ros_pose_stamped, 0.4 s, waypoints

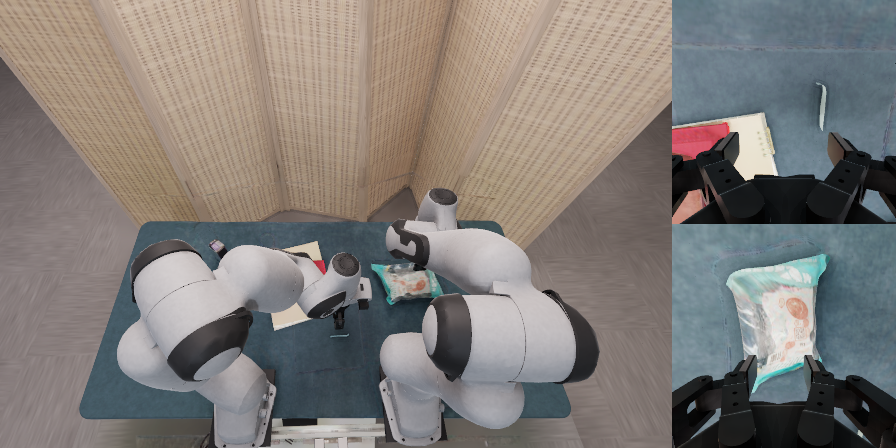R 347 -293 190, -1 0 -100, -100 -2 1, 42. L 215 -32 100, 0 6 -100, -100 -4 -1, 78. Camera -170 -10 1159, 57 -2 -82, -3 -100 1
right_pose: {position: {x: 0.3472, y: -0.2930, z: 0.1902}, orientation: {x: 0.715, y: -0.699, z: -0.003, w: 0.001}}
right_gripper: {position: 0.0423}
left_pose: {position: {x: 0.2146, y: -0.0320, z: 0.1002}, orientation: {x: -0.722, y: 0.692, z: 0.020, w: 0.023}}
left_gripper: {position: 0.0779}

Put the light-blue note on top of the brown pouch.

right_pose: {position: {x: 0.3469, y: -0.2929, z: 0.1905}, orientation: {x: 0.715, y: -0.699, z: -0.003, w: 0.000}}
right_gripper: {position: 0.0421}
left_pose: {position: {x: 0.1953, y: -0.0437, z: 0.0791}, orientation: {x: -0.723, y: 0.691, z: 0.003, w: 0.001}}
left_gripper: {position: 0.0780}
